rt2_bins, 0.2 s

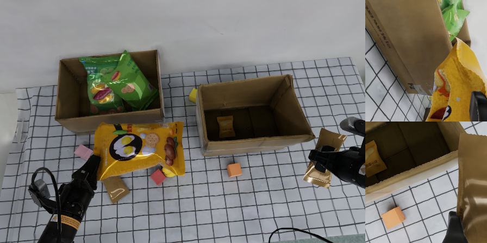R 263 -293 237, 39 -3 -92, -36 -93 -12, 50. L 296 244 206, 91 -22 -36, 28 -33 90, 5. Camera 176 45 759, 35 -3 -93, -6 -100 1

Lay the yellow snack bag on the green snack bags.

0 137 138 140 125 119 140 217 136 135 145 127 121 137 249
